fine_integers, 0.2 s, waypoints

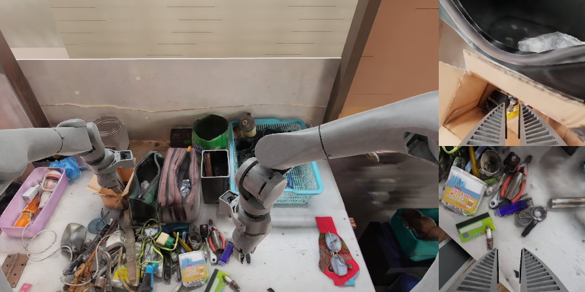R 355 -84 119, 4 2 -100, 69 -73 1, 34. L 651 353 45, 23 -2 -97, -93 -31 -21, 20. Camera -16 -8 883, 73 -1 -68, -1 -100 0
35523,-8394,11897,-29170,-11568,-613,3449,65065,35257,4501,-24322,17779,-3005,1951

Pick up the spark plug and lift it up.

34205,-7578,11599,-29040,-11986,-427,3389,65076,35283,4932,-24319,17766,-3003,2052
